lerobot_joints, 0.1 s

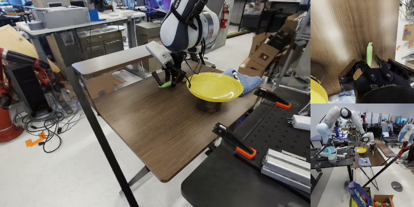R joints 9 49 -9 -105 13 166 93, 674 -7 19, 20 -4 -98, 96 -18 21, 44. Camera 211 464 376, 63 -51 -58, -65 -76 -3
{"j1.pos": 9.1, "j2.pos": 48.9, "j3.pos": -8.7, "j4.pos": -104.8, "j5.pos": 12.9, "j6.pos": 165.7, "j7.pos": 93.0, "grip.pos": 50}

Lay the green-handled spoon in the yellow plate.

{"j1.pos": 9.2, "j2.pos": 48.9, "j3.pos": -8.8, "j4.pos": -104.8, "j5.pos": 12.9, "j6.pos": 165.7, "j7.pos": 93.0, "grip.pos": 46}
